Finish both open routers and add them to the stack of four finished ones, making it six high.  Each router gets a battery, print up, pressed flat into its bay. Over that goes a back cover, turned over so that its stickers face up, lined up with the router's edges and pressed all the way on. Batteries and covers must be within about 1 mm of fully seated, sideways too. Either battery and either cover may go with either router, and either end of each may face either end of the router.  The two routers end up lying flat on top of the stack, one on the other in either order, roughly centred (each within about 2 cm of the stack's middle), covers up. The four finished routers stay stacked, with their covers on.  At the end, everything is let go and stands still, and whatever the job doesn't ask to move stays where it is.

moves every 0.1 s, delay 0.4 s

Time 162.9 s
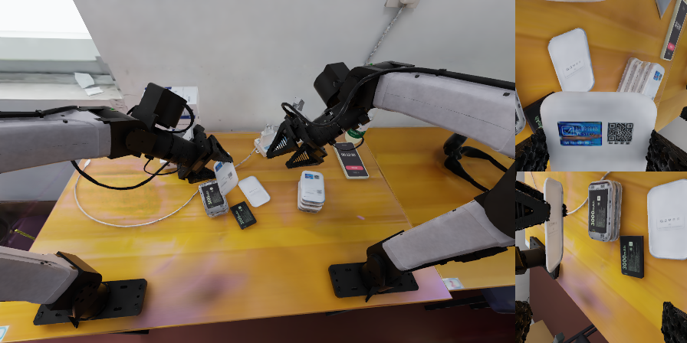C551 R518589335432573488568568527085 L486599337566572522567430525063

R528514501502500468500 L475521487486498532500
R529514501502501468500 L475519486486498532500
R530512502502501467500 L474518485485497532500
R526511502501502472500 L473519485486496527500
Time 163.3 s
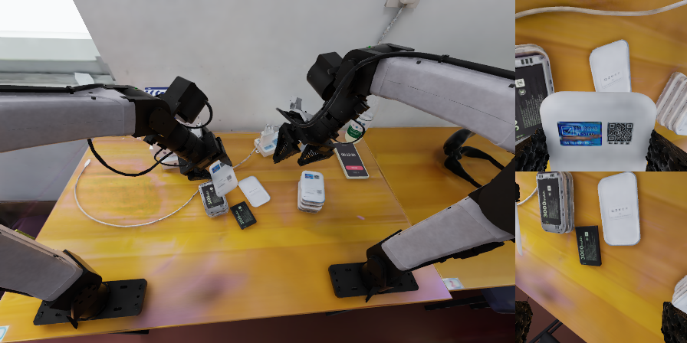C551 R524591336455589492583545533085 L484605339545588517582452531063

R522510500499503478500 L473520483488496522500
R518508498498504483500 L474518482489497517500
R514507497497504486500 L479514484491497513500
R511506497497503488500 L482513485492498511500
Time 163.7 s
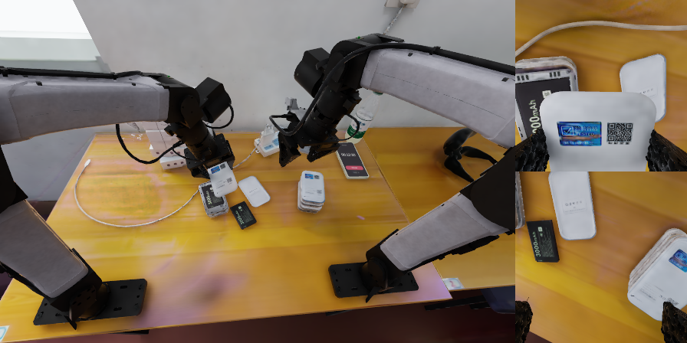C551 R530593338479598499590519539085 L483609341522597511591476533063

R510506497497503489500 L484512486492498510500
R510506497496503490500 L485512486492498510500
R509506496496503490500 L485513486492498510500
R508506496496503491500 L486509486492498509500
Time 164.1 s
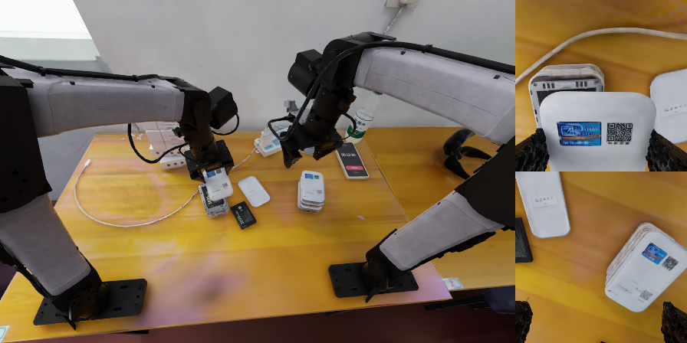C551 R533594339491600502592507539085 L480614341510599507593488536063

R507506495496503492500 L487505486493498508500
R506505495496503493500 L487503486493498507500
R505505495495503494500 L488502486493498506500
R505505494495503494500 L488502486493498506500
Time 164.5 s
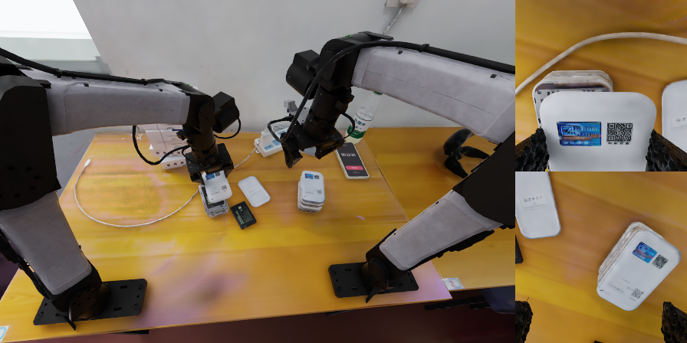C551 R535594340496600503592503539085 L479617341506600506593492536063

R504505495496503495500 L488502486493498506500
R504503496497502497500 L488502486494499506500
R502501498 L490502488495499505500
L493501491496500504500
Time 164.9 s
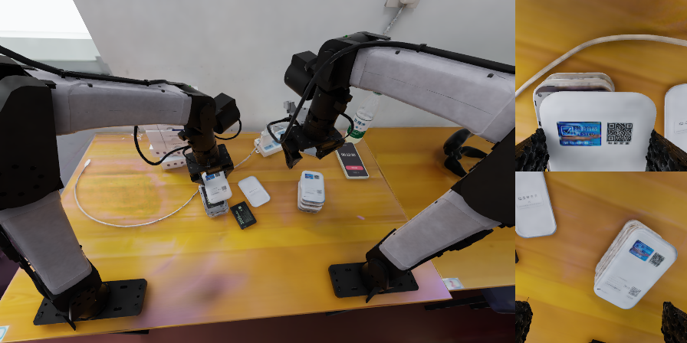C551 R535594339499600503592500538085 L479618341505600506593493537063

L495501494497500502500
L498501496
L499500499
hold
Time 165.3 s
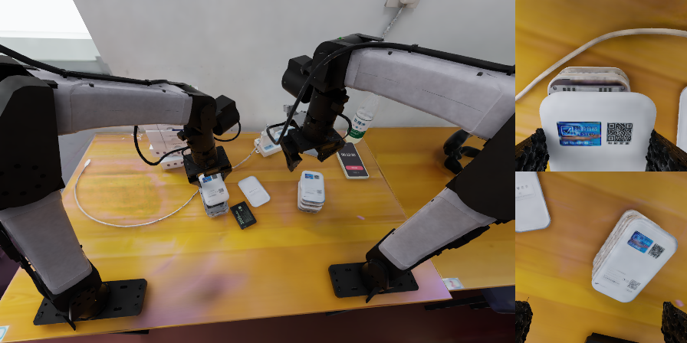C551 R536595338502600500593498536085 L477618339501600502592498538063

hold
L501505500
L501509500
L501512500
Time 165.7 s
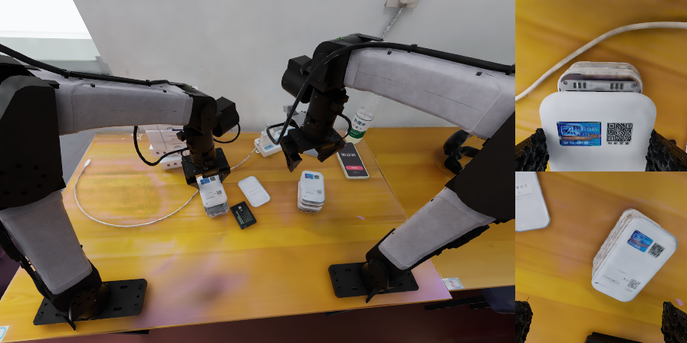C551 R536595338502600499593498536085 L476618337499600500592501538063

L501515500
L501517500
L501515500
L501513501
L502512501
L502512501
L501512501
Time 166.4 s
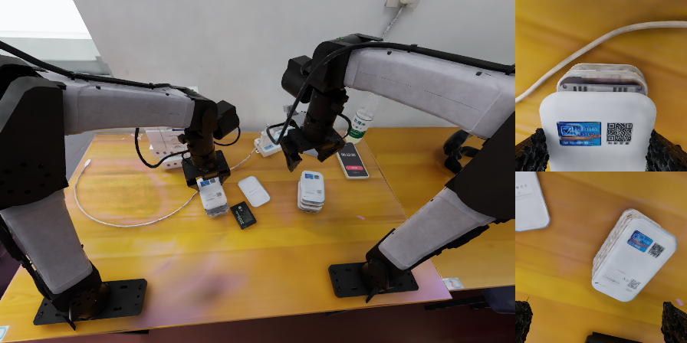C551 R536595338502600499593498536085 L475621337499600499592502538063

L501510500
L501508500
L501507500
L501507500
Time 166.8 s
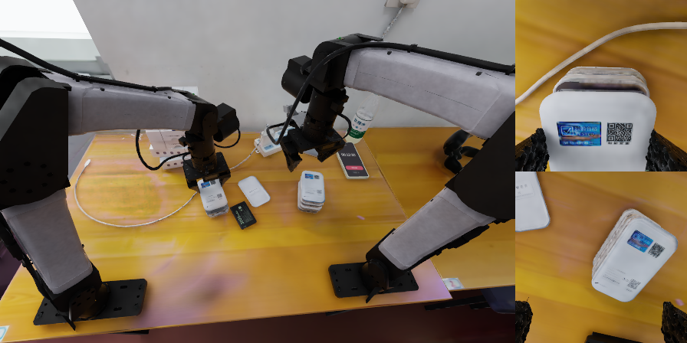C551 R536595338502600499593498536085 L475622337499600499592501538063

L501507500
L501506500
L501503501
hold
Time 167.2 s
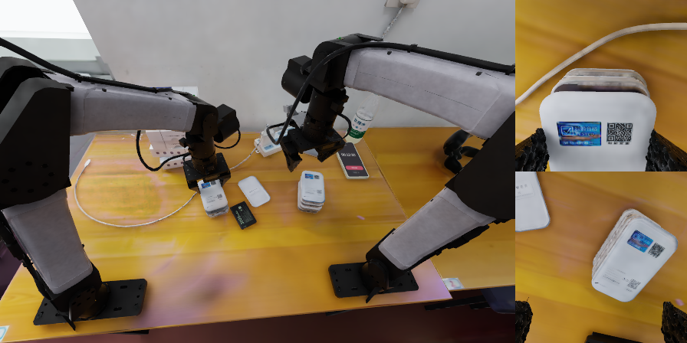C551 R536595338502600499593498536085 L476623337499600500592501538063

hold
hold
hold
hold
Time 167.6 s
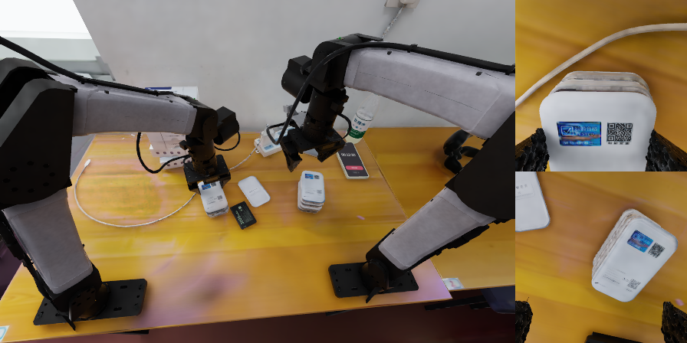C551 R536595338502600499593498536085 L476625337499600500592500538063

L500502499
L500503499
L500504499
L500504499
L500503500
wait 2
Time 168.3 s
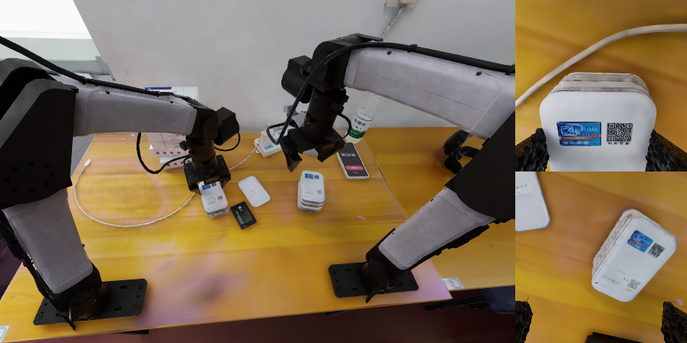C551 R536595338502600499593498536085 L476625337499600500592500538063

hold
L501501500500500499514
L501501500500500500512
L501501500500500500508
hold
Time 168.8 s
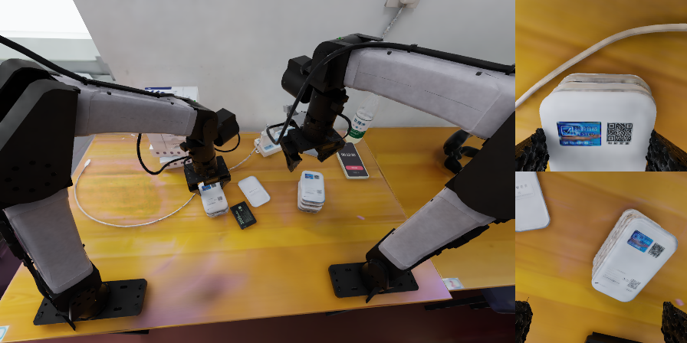C551 R536595338502600499593498536085 L475626337499600500592501538063

hold
hold
L501483500
L501468500
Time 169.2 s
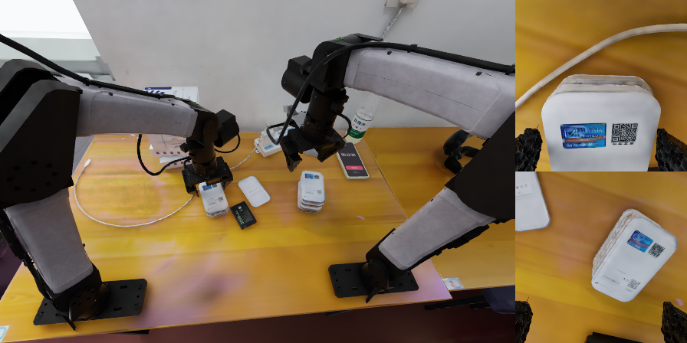C551 R536595338502600499593498536085 L475627337499600500592501538075

L505463492
L508463483
L505471480
L501478486
L497486494
L496495497501498499460
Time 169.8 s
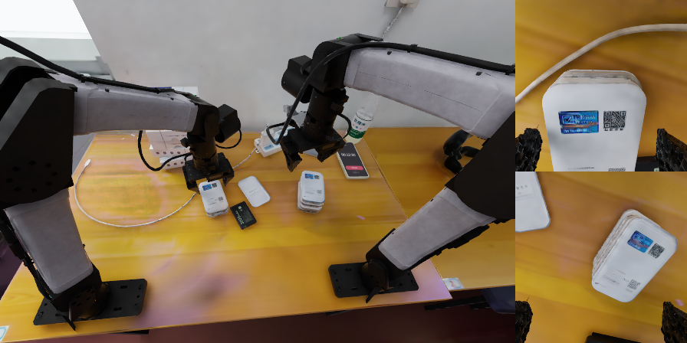C551 R536595338502600500593498536085 L477623337499600500593501538075

L496501497501498499460
L497505497501498499473
L500505500502498498493
L502503503503498498500
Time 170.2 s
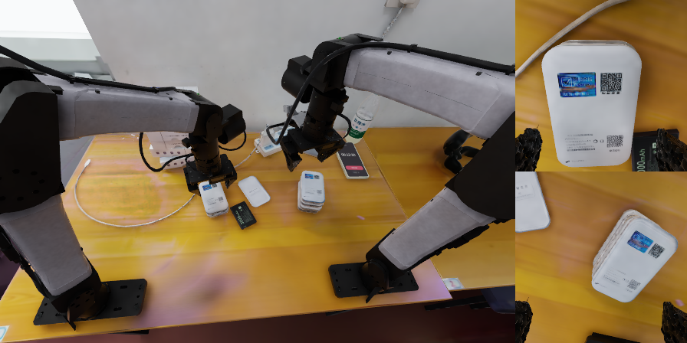C551 R536595338502600500593498536085 L478620333499600500593501537065

L502503503503499498500
L501503503
L500505502
L500506501
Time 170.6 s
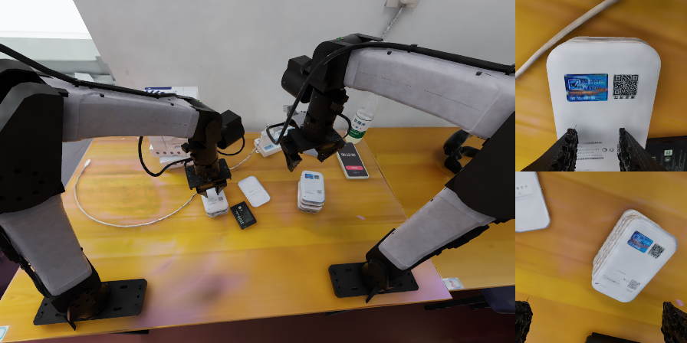C551 R536595338502600500593498536085 L477623332498600499593502537029

L500508501
L499507500
L499505500
L499505500
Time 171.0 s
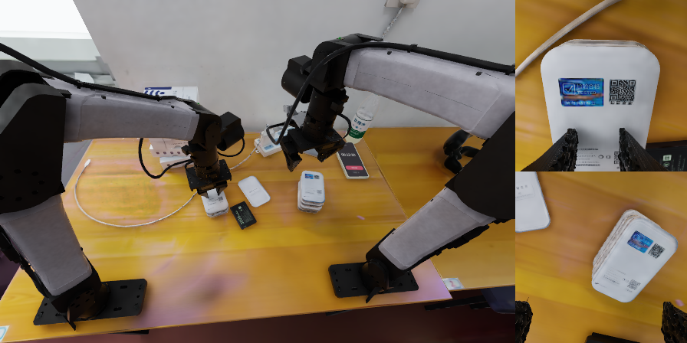C551 R536595338502600500593498536085 L478624332499600500593501537029

L499505500
L499505500
L499505500
L499505500
L499505500
L499505500
L499505500
L499505500
L499505500
L499505500
L499490500
L499475500
L500472501
L500467501
L499465500
L484463498501499499504
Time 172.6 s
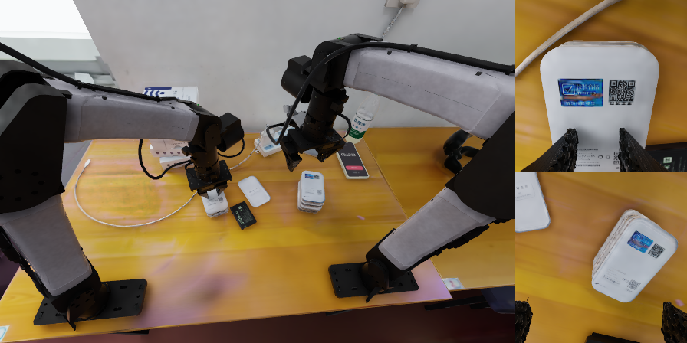C551 R536595338502600500593498536085 L478624332499600500593501537029

L472459498
L472465497
R488503499 L465470494500500500510
R475507498 L460477488499502501510
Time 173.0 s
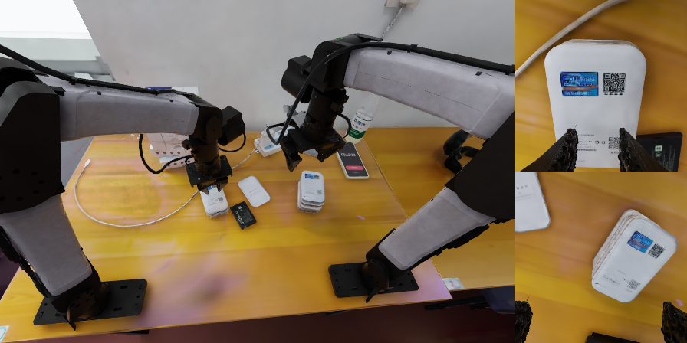C551 R536595338502600500593498536085 L478620333499600499593501537030

R467509497 L455480485498502501505
R461511497 L452478484499502501509
R459510497501504500500 L453477485499503500509
R457510498501505501500 L454479484499503500505
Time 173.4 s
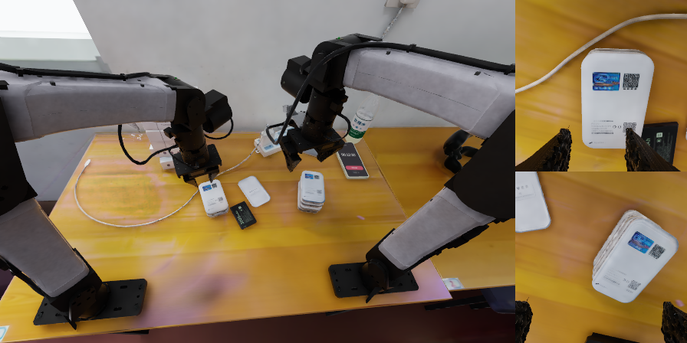C551 R535596338502600499593498537085 L471612334501600502592499540039

R456511497501505501500 L454480483499504500510
R457511497501505500500 L455481481498504500510
R457511497501505500500 L456480481498504500505
R457512496500505500500 L457480481498504500509
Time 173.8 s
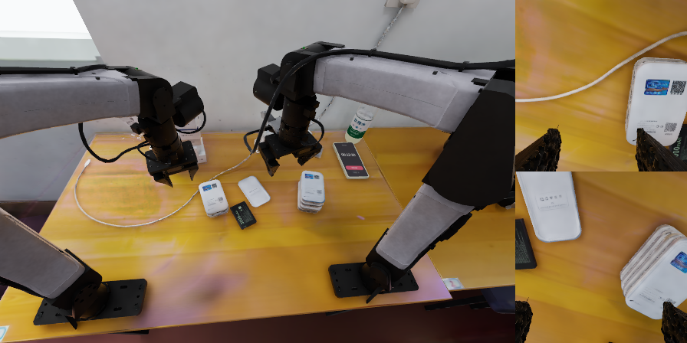C551 R522599337503600499591498541085 L458607332500600502591499541050

R458512496500506500500 L457481480498505500509
R459512496500505500500 L458482479498505500505
R458512495500505500500 L460483479498505500508
R459513494500505499500 L464484480498506500508
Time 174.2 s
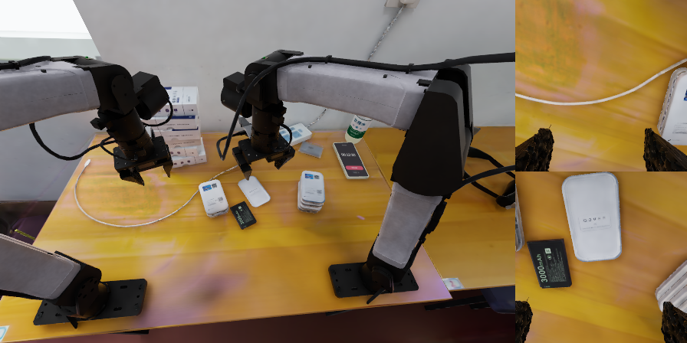C551 R508603336503600500591498541085 L444603330500600502591499542062

R460513493499505499500 L467485480498506500500
R463514492499504498500 L478487484499506499500
R468513490498504496500 L489489487500505499500
R473513490497504495500 L497490490500505499500
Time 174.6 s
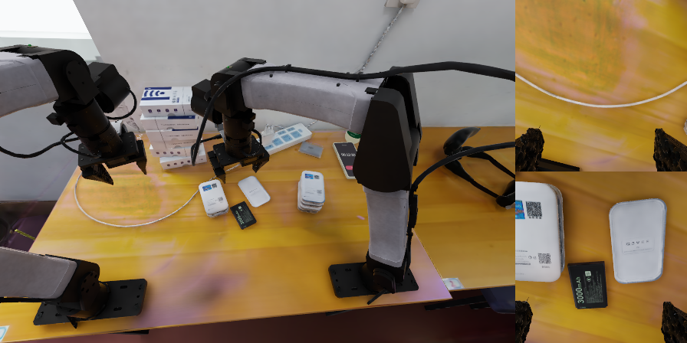C551 R493607336501600501592499540085 L430599328500600502590499543074

R483511490497504495500 L499491492501503499500
R498516490497504494500 L499491493
R509518490497504494500 L499491493
R511518491497504494500 L499492494
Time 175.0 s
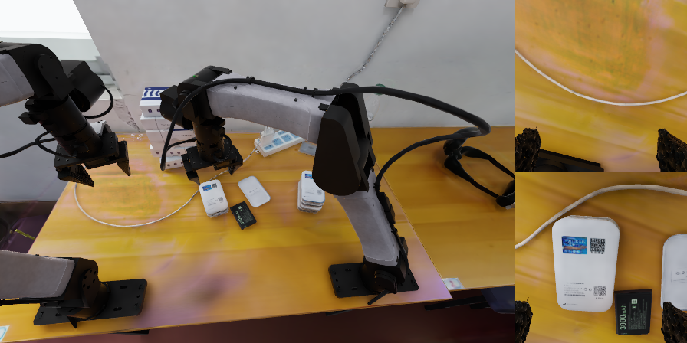C551 R477610337498600503592501540085 L424597325500600500592500540076

R510518492498503495500 L499495496
R505513494499503498500 L500498499
R505512494
R504509494 L501499502
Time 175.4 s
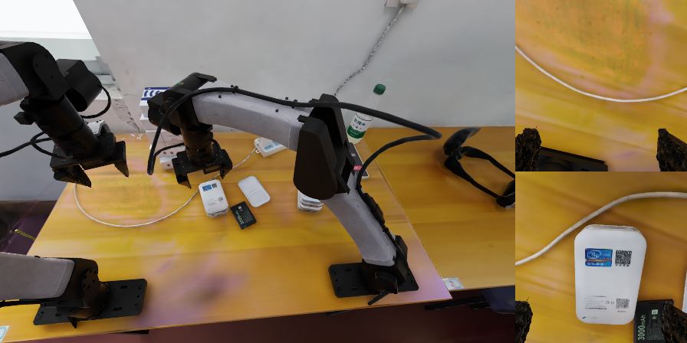C551 R473614335500600501592499539085 L423596324500600501592500538076

R503506495 L501499502
R503503495 L500499502
R502500495 L500499502
R502496495 L500499502
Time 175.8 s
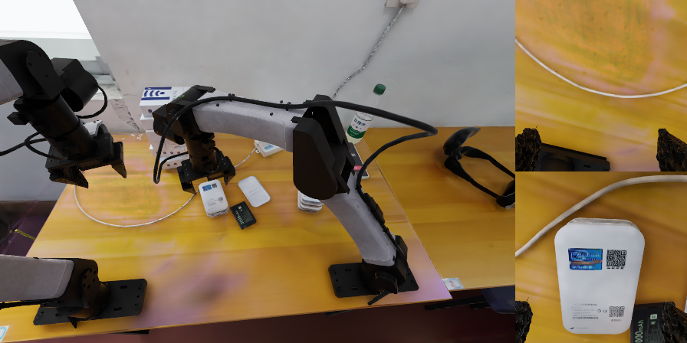C551 R476620334504600499592497538085 L423595323500600500593500538076

R500491496501502502500 L500499502
R501490496501502502500
R502490495
R502489495
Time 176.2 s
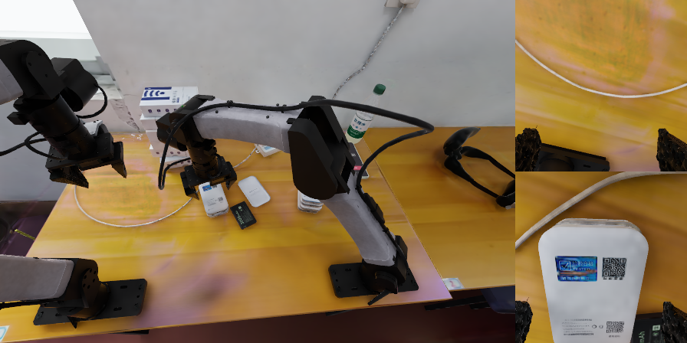C551 R476624334505600499592496538085 L423595323500600501593500538076

R501490496
R500493498
R501498498
R502502499
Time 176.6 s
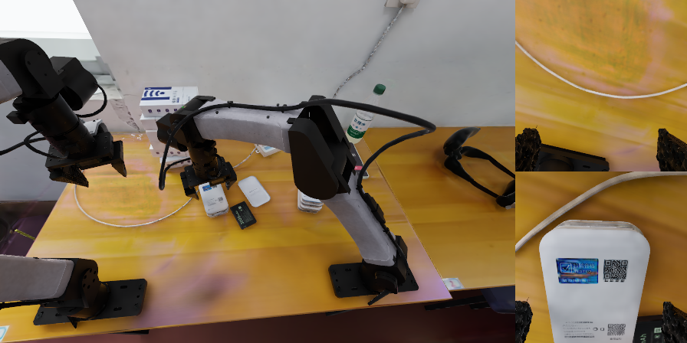C551 R476624334504600499592496538085 L423595323500600501593500538076

R502502499
hold
hold
hold
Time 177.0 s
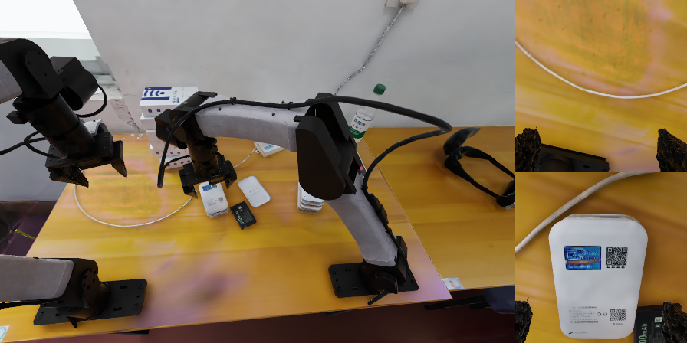C551 R476621333503600500593498537085 L423595323500600501593500538076

R500506500
R500510500500500501500
R499513500
R497510501501500503500
R494507503502500504500
R494504503502500504500
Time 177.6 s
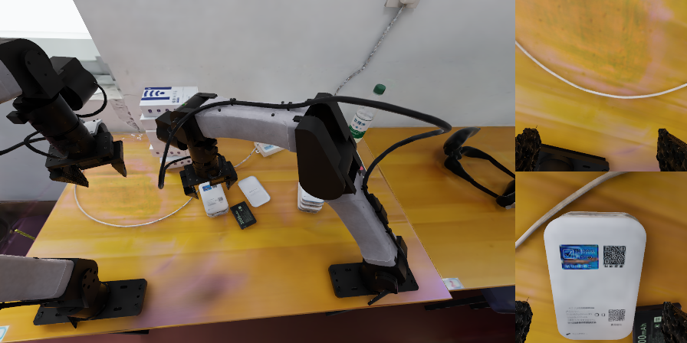C551 R477622333504600500593497536085 L423595323500600501593500538076

R494503503502500504500
R495503503502500503500
R495502502
R495501502
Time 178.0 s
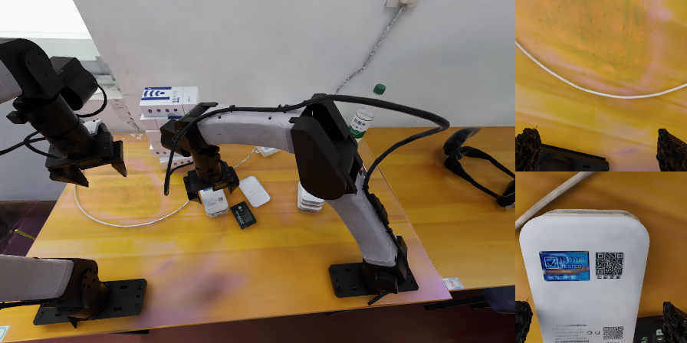C551 R478627332504600499593496536085 L423595323500600501593500538076

R496501502
R497501501
R498500501
R498500501
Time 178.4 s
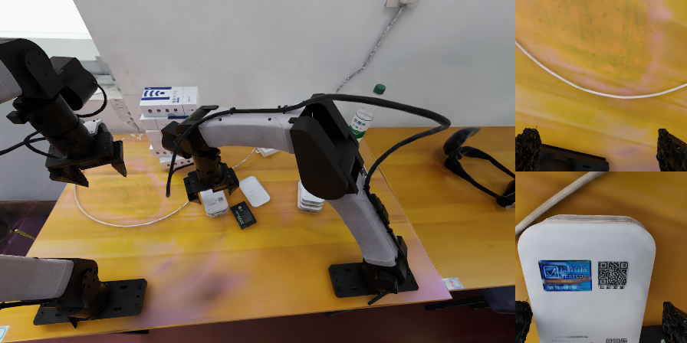C551 R477628333503600500593498536085 L423595323500600501593500538076

R498499501
R498499501
R498499501
R498499501
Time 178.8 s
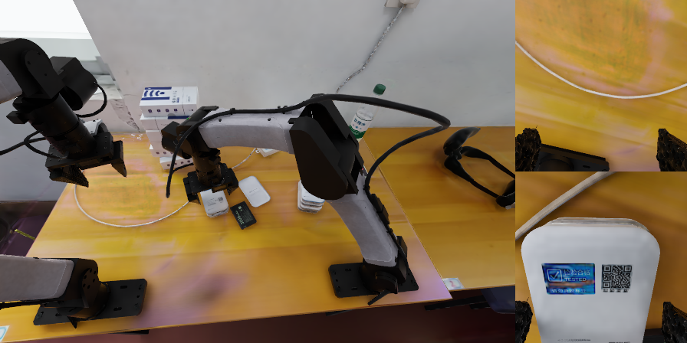C551 R477629333502600501593498536085 L423595323500600501593500538076

hold
hold
R499499500500500501470
R499499501500500501470
R500499500500500500484
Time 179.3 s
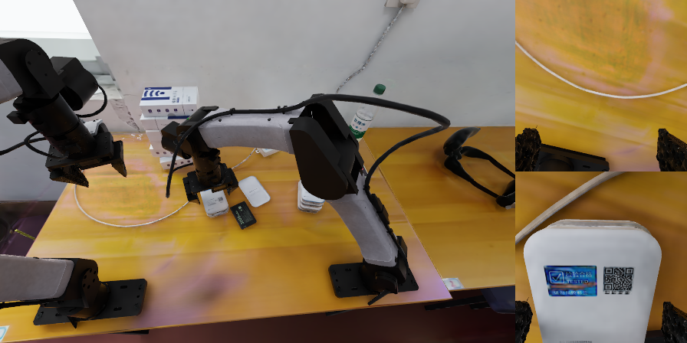C551 R477629333501600501593498536085 L423595323500600501593500538076

R500499500500500500493
R500499500500500500493
R500499500500500500493
R500485500
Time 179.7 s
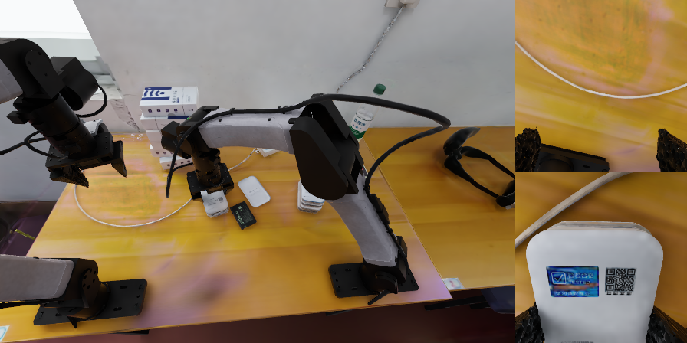C551 R476629333501600501593499536063 L423595323500600501593500538076

R500471500
R500458500
R501452500
R519459499499504498490
R537469499498508497490
R550477499497512495490
R555485502497513495490
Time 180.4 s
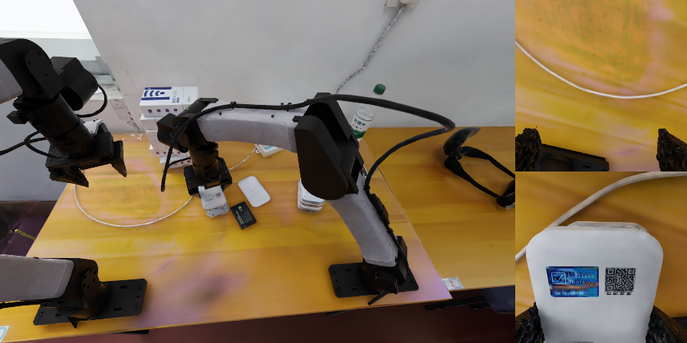C551 R475622334499600502593500536063 L423595323500600501593500538076

R553490506498513496490
R550494506498512497490
R546497507499511499490
R544498508500510500490
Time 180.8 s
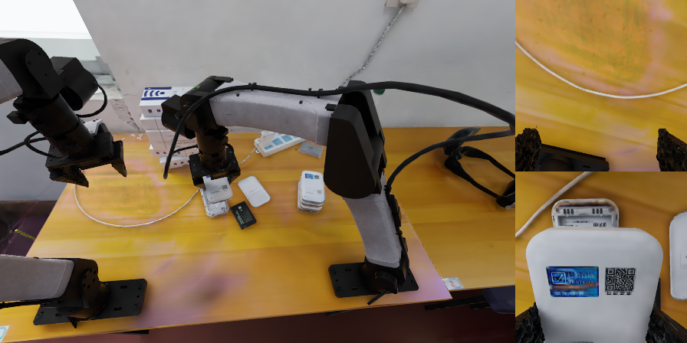C551 R482611332499600502595501531063 L423595323500600501593500538076

R543500509500509500490
R542501509500509500490
R542501509500508501490
R543502509500507500490
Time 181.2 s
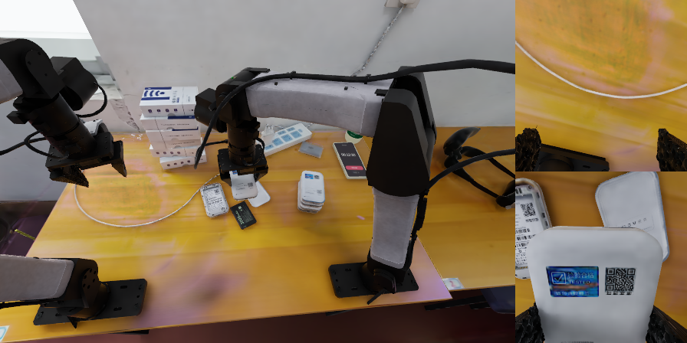C551 R499609333502600500598498519063 L423595323500600501593500538076

R543501508500506500490
R543502508500505500490
R543503507500504500490
R544503507500504500490
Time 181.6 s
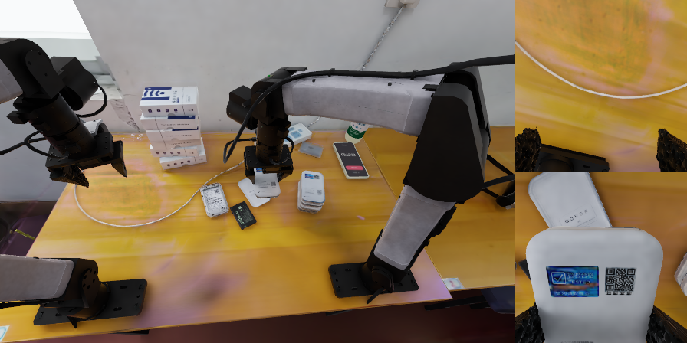C551 R514608334503600499600497508063 L423595323500600501593500538076

R543503507500504500490
R540503506500503500490
R529503505499501499490
R522509504499501499490
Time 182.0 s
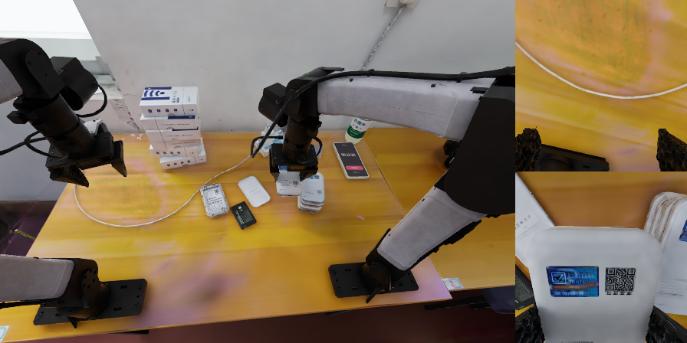C551 R529608335502600500600498498063 L423595323500600501593500538076

R517514503499502499490
R517516502499503499490
R514513503499503500490
R511510505500502500490
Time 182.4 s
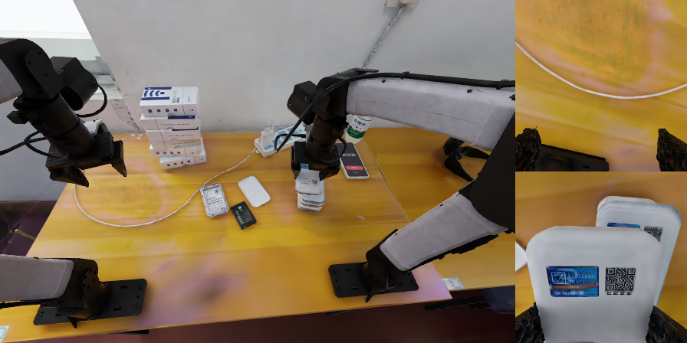C551 R541607337502600500600499491063 L423595323500600501593500538076

R509510505500501500490
R507508504
R505508503
R503509503
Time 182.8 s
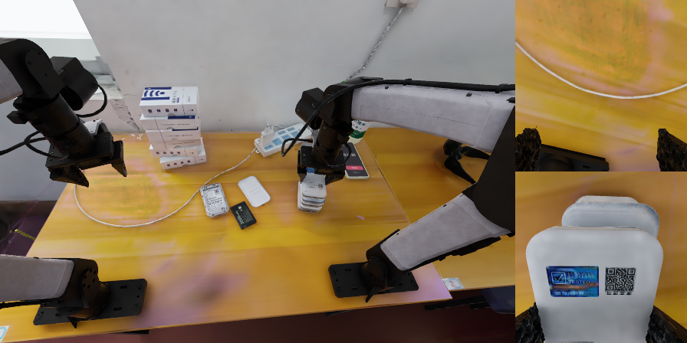C551 R545611336502600499599497486063 L423595323500600501593500538076

R503508502
R503508502
R503508502
R503508502
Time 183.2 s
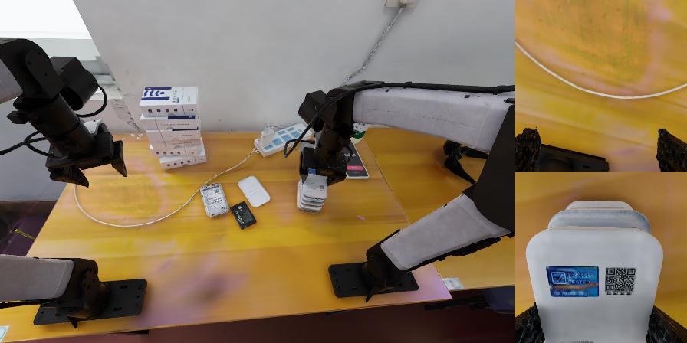C551 R547613337502600499599498484063 L423595323500600501593500538076

R503506502499499499504
R503505502499499499490
R503504502499499499493
R503504502499499499493
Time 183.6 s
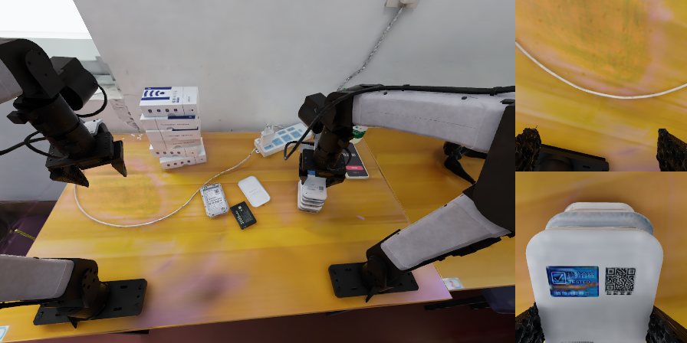C551 R547615337502600500599498484063 L423595323500600501593500538076

R503504501499499499493
R503504501
R503504501
R502504500
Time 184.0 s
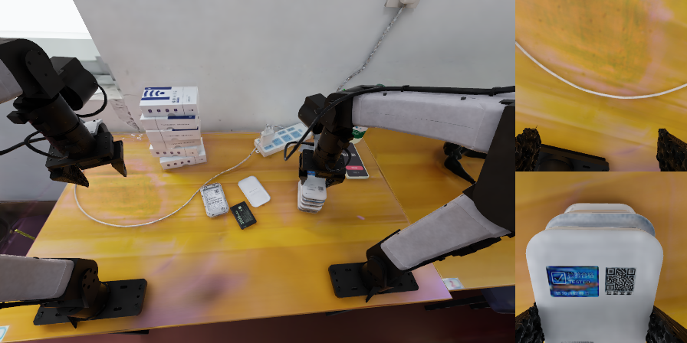C551 R547615337502600500599498484063 L423595323500600501593500538076

R501504500
R501504499
R501503499
hold
